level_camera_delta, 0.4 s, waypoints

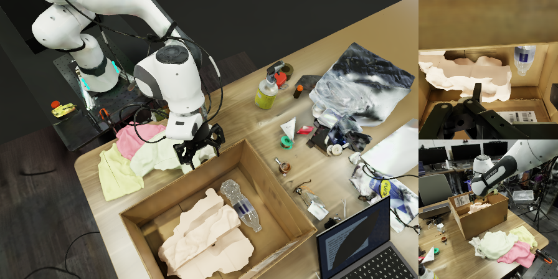R -10 732 307, 19 93 -31, 87 -1 49, 75. Camera 1059, 0 89 46, 100 0 0

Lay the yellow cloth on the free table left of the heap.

R408500527509500506494
